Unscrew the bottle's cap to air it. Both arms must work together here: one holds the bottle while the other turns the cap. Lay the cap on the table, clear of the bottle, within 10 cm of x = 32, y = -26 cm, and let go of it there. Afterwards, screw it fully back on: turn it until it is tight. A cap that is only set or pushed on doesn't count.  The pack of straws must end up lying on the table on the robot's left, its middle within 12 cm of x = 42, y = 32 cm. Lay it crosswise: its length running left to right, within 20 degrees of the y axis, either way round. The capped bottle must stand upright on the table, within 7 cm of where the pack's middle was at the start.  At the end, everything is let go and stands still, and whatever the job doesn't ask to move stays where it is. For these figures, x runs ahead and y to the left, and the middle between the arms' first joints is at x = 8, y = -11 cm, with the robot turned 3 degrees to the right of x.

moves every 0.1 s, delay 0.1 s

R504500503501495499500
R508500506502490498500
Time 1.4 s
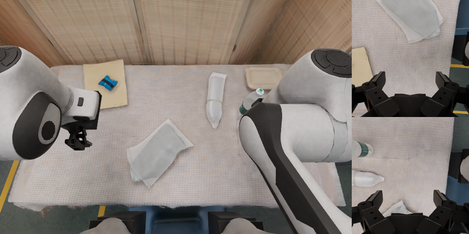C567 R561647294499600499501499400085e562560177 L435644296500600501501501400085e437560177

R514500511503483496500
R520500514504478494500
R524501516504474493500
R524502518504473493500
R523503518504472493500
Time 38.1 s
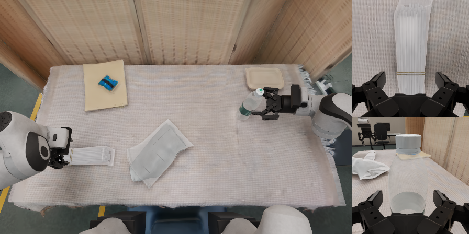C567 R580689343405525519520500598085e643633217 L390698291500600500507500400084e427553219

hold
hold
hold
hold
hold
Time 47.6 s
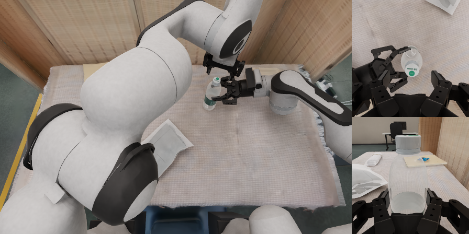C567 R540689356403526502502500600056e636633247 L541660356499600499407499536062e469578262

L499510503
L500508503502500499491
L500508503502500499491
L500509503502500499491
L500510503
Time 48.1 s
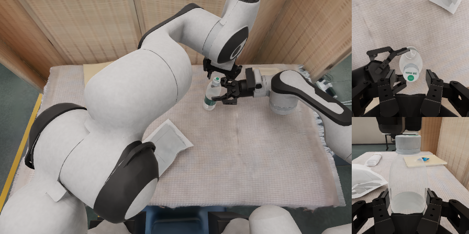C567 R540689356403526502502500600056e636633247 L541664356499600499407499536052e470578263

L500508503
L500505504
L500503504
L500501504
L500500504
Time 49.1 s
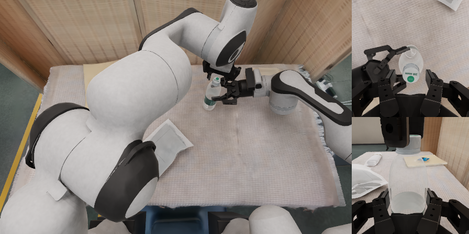C567 R540689356403526502502500600056e636633247 L541666357500600500407500536052e470578263

hold
hold
hold
L500499499500500500460
L500499499500500500460
L500499500500500500460
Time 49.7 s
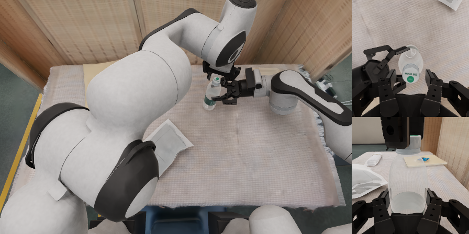C567 R540689356403526502502500600056e636633247 L541667357500600500407500536037e469578263

L500499499500500500463
L500499499500500500472
L500499499500500500472
L500499499500500500472
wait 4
L500499499500489500490
L499498499500478500490
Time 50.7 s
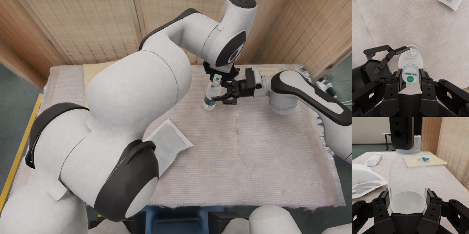C567 R540689356403526502502500600056e636633247 L541667357500600500406500535028e470578263

L499498499500457500490
L499498499500442500490
L500498498500431499490
L500498498499427499490
L500498498499429498490
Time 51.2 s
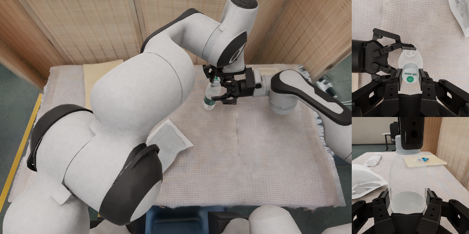C567 R540689356403526502502500600056e636633247 L540666357498600501405499469028e471578262

L500498498499431498490
L500497498499444498490
L500496498499455499490
L500495497499464499490
L500493497499467499490
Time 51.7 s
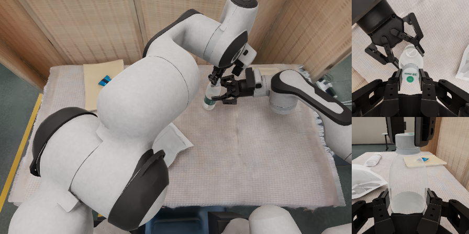C567 R540689356403526502503500600056e636633247 L540666357499600501447500415028e473578260

L500490497499469499490
L500488497498469499490
L500484497498478499490
L500480497498486499490
L501479497498493499490
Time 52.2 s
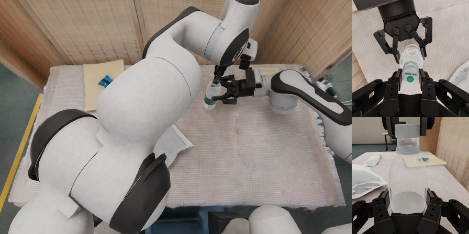C567 R540689356403526503503500600056e636633247 L539662357498600502475502403028e474577258

L504479496498495499490
L504485481497496499490
L503491466497497499490
L501496452497497499490
L498499443498498499490
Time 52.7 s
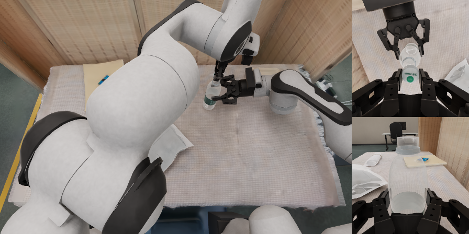C567 R540689356403526502502500600056e636633247 L539657353498600501477501403028e472573255

L496499440498498499490
L495499452
L494499453
L494499453
L494500449
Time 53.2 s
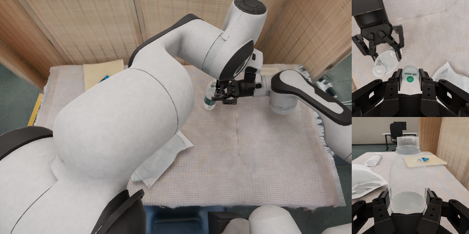C567 R540689356403526502502500600056e636633247 L538657336499600499477499403028e466565245

L496500457
L496499455
L495498454
L494498450
L495498459
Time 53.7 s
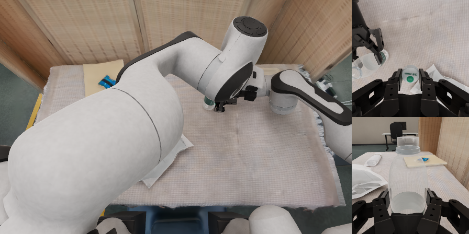C567 R540689356403526502502500600056e636633247 L537657321499600498477498403028e461559237

L495498458
L495498456
L495498452
L496498460
L495500459
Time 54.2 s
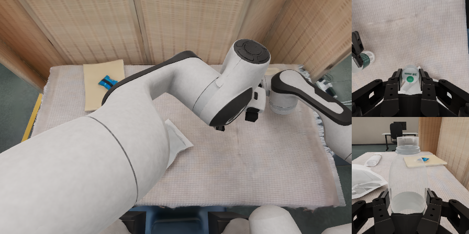C567 R540689356403526502502500600056e636633247 L536658305499600498477498403028e454555228

L495503458502498500490
L494506454502498500490
L496505463
L495510463
L496515464
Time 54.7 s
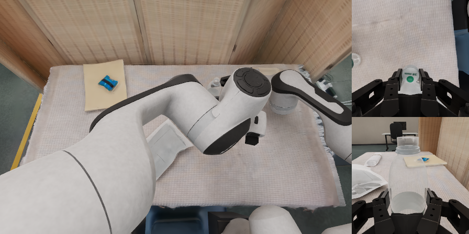C567 R540689356403526502502500600056e636633247 L534660291499600498477498403028e449553222

L496521461
L497517468
L498523473
L498528477
L499534478
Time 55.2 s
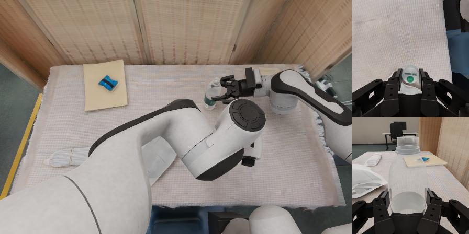C567 R540689356403526502502500600056e636633247 L533669280499600499477499403028e447553219

L500528483
L502533488
L505538493
L507546496
L508541498
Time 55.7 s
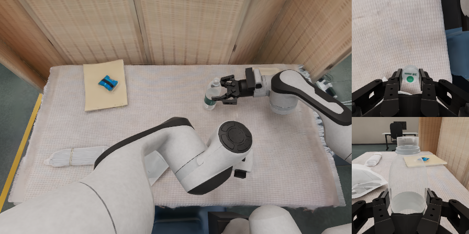C567 R540689356403526502502500600056e636633247 L530681275501600500477500403028e449553220

L509544499
L509546501
L509550501
L509542501
L509544501
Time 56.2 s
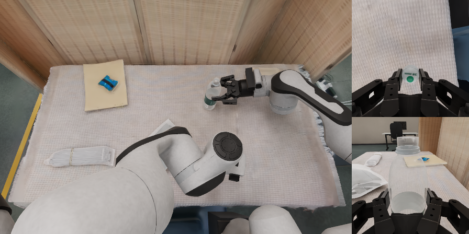C567 R540689356403526502502500600056e636633247 L530696275500600500477500403028e457556226

L509543502
L509541502
L509532502
L509529503
L509525504
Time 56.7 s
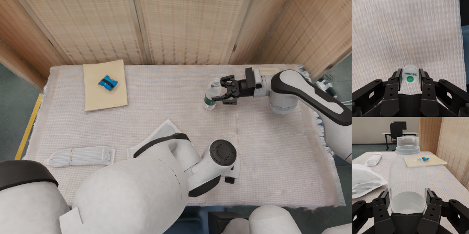C567 R540689356403526502502500600056e636633247 L530708274500600500477500403028e465560232

L510523505
L510518505
L510518505
L510517506
L510517506
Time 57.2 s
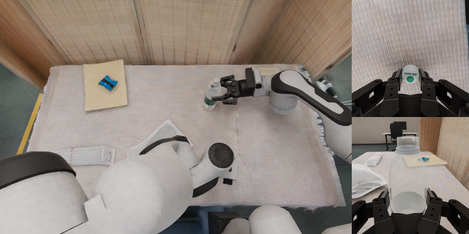C567 R540689356403526502502500600056e636633247 L530712273500600500477500403028e469562235

L510517506
L510518506
L510518507
L510516507
L510513507
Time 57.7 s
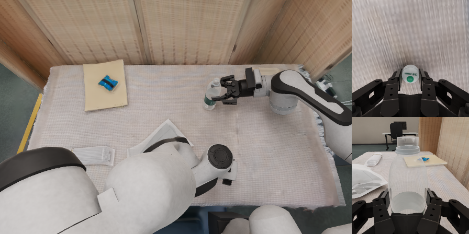C567 R540689356403526502502500600056e636633247 L530716273500600500477500403028e471563237

L509510507
L509508506
L509508506
L508507505
L506507504
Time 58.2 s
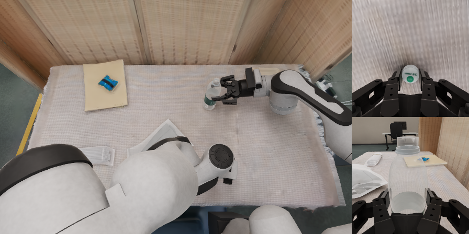C567 R540689356403526502502500600056e636633247 L532717274500600500478500402028e473565238

L503505502
L501502501
hold
L499498500
L499498500
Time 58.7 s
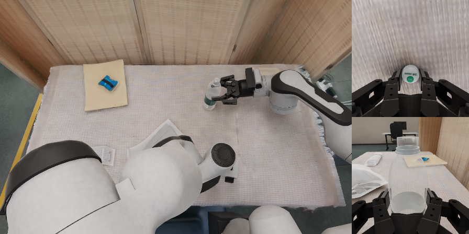C567 R540689356403526502502500600056e636633247 L533719275499600500479500402028e474566239

L499498500500500500532
L499498500500500500532
L499498500500500500532
L499498499500500500524
L499498499500500500512
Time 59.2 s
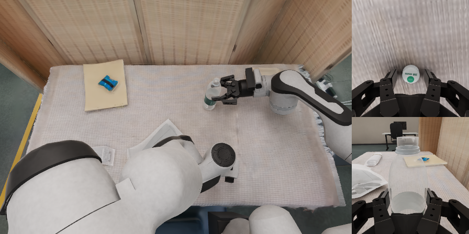C567 R540689356403526502502500600056e636633247 L533719275499600500479500402059e474566239

L499498499
L499498499
L499498499
L499498499
L499498499
L499498499
L499498499
L499498499
L499492499
L499485499
L499478499
L498471498
L498475498
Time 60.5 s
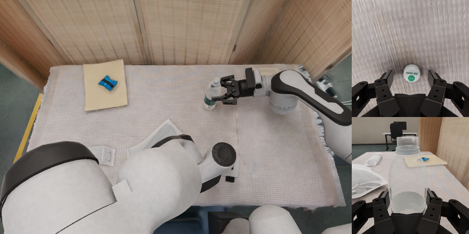C567 R540689356403526502502500600056e636633247 L533716276499600500479500402060e473565238

L497482496
L496489495
L495495494
L495497494
L496497494
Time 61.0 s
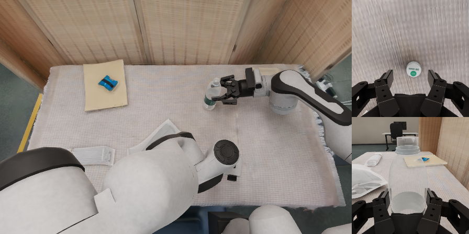C567 R540689356403526502502500600056e636633247 L533712276499600501479501402060e470563236

L497497495
L498496497
L499496498
L500498500
hold
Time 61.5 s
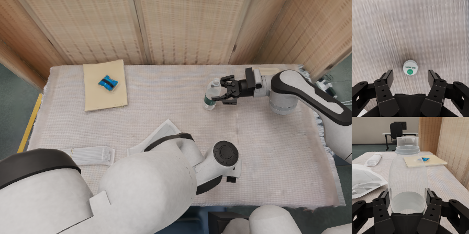C567 R540689356403526502502500600056e636633247 L532711275499600500479500402060e469562236

hold
hold
hold
hold
hold
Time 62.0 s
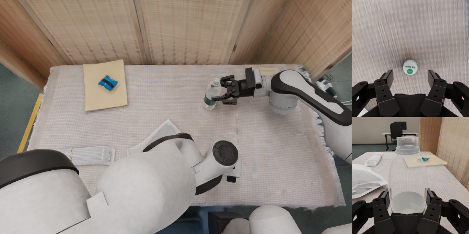C567 R540689356403526502502500600056e636633247 L532711275499600500479500402060e469562235

hold
hold
hold
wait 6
L501507500500500500492
L502512501500500500492
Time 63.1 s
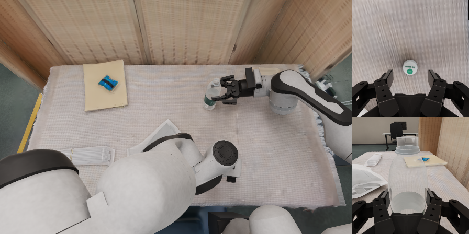C567 R540689356403526502502500600056e636633247 L532711275499600500479500402059e469562236

L503514501500500500493
L504515502
L505514503
L506513504
L506510504
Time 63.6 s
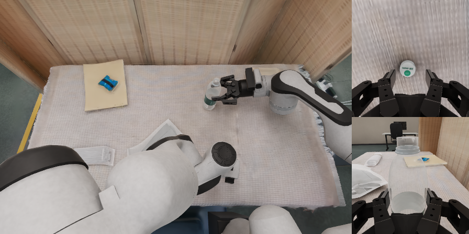C567 R540689356403526502502500600056e636633247 L531716274498600499479498402052e471564237

L506510505
L506510505
L506507505
L505505505
L505503505
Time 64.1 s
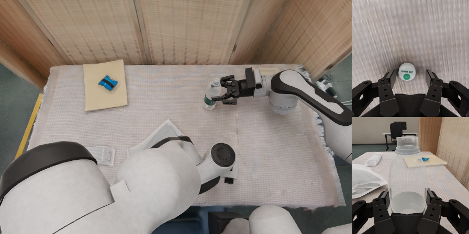C567 R540689356403526502502500600056e636633247 L532718274499600498479498402052e473565239

L505502505
L505501505
L505501505
L504502505
L502502504
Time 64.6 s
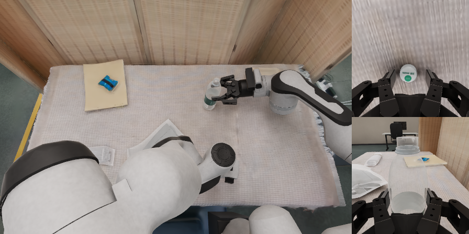C567 R540689356403526502502500600056e636633247 L533718274500600499479499402052e474566239

L501502502
hold
hold
hold
hold
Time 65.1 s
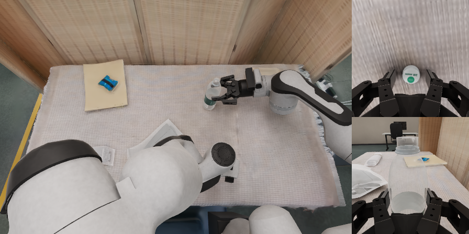C567 R540689356403526502502500600056e636633247 L533719275499600499478499402052e474566240

hold
hold
hold
hold
L499499500500500500460
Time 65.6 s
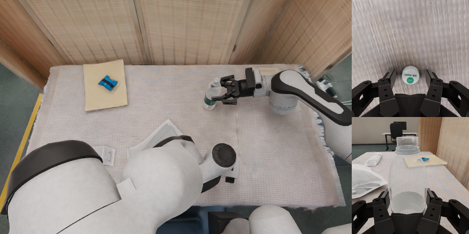C567 R540689356403526502502500600056e636633247 L533719275499600500479500402052e475566240

L499499500500500500460
L499499500500500500460
L500499500500500500463
L499499500500500500472
L499499500500500500472
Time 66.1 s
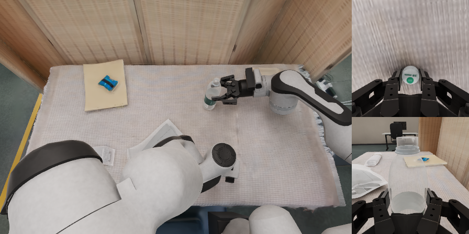C567 R540689356403526502502500600056e636633247 L533719275499600500479500402028e474566239

L499499500500500500472
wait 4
L500485500500502500490
L500471500500504500490
L499449499500508500490
L498430498500512500490
L498418497500514500490
L496412496499514499490
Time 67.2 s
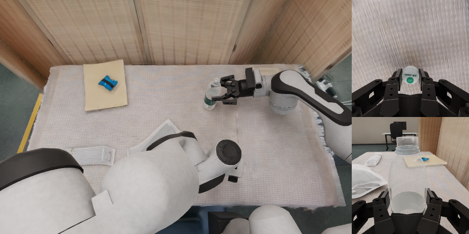C567 R540689356403526502502500600056e636633247 L534708276499600501473501404028e468562234

L494413497498514499490
L494416498498514499490
L496422506497516499490
L499426514497517499490
L503436528496515499490
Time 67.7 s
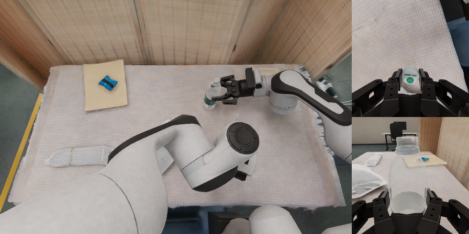C567 R540689356403526502502500600056e636633247 L533675280498600503455502411028e450553221

L506445541496511499490
L508463546496507499490
L509478547495505499490
L510490546495504499490
L511501532495503500490
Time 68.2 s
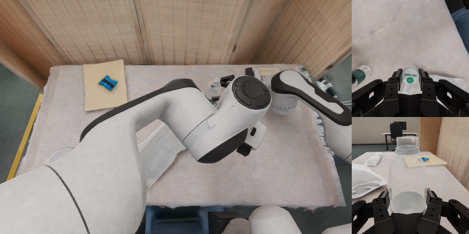C567 R540689356403526502502500600056e636633247 L533657296500600505449504414028e448553221

L513506533495503500490
L513508535495503500490
L513507542495503500490
L511505533496503500490
L511506536496503500490
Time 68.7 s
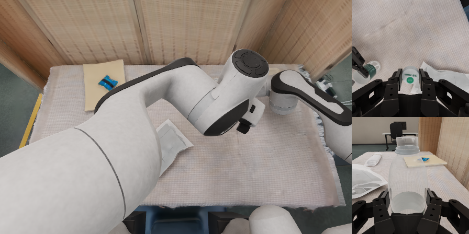C567 R540689356403526502502500600056e636633247 L535658310499600504449503414028e454555229

L511506538496504500490
L511506543496504500490
L510505535496504500490
L511506537496503500490
L512507539496503500490
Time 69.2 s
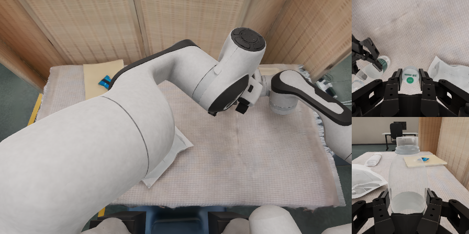C567 R540689356403526502502500600056e636633247 L536659324499600503449502414028e459559237

L513507544496503499490
L511506535496504499490
L511507538496504499490
L512507539496504499490
L513506540496504499490
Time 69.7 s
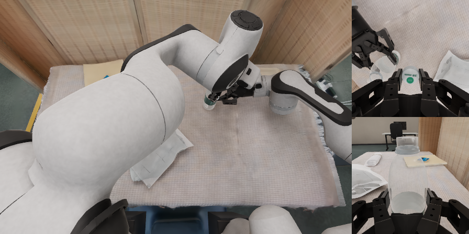C567 R540689356403526502502500600056e636633247 L537660338498600503449502414028e464564246

L512505533496503499490
L512506530496503498490
L512506525496504498490
L511505522496504498490
L511504519496504498490
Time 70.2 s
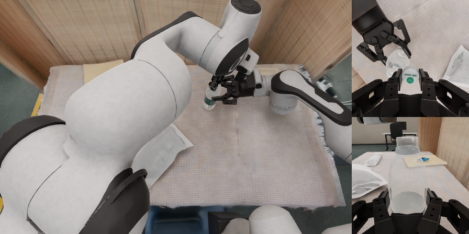C567 R540689356403526502502500600056e636633247 L538661349498600503449501414028e468570253

L510504516496504498490
L510504512496504498490
L509504510496504498490
L508504509497503498490
L508504509497503498490
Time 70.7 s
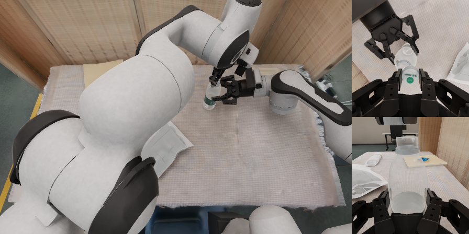C567 R540689356403526502502500600056e636633247 L539661354497600503449501414028e470574257

L508504509496503498490
L507504508496504498490
L507504506496504498490
L507504503496504497490
L507504501496504497490
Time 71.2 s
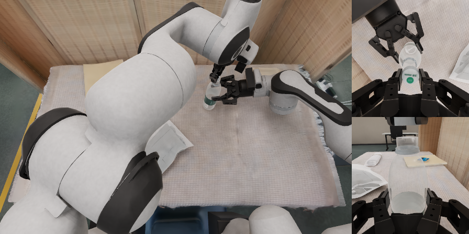C567 R540689356403526502502500600056e636633247 L539661357497600503449501414028e471576259

L507503499496504497490
L507503499496504497490
L507503498497503497490
L506503499498502498490
L504502499
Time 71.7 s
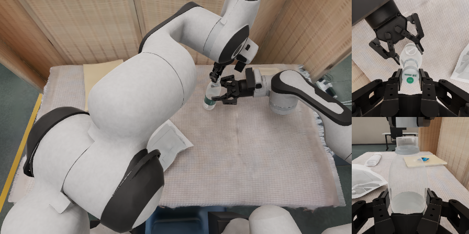C567 R540689356403526502502500600056e636633247 L540662357499600501447500415028e472577260

L503500498
L502499498
L500498499
hold
hold
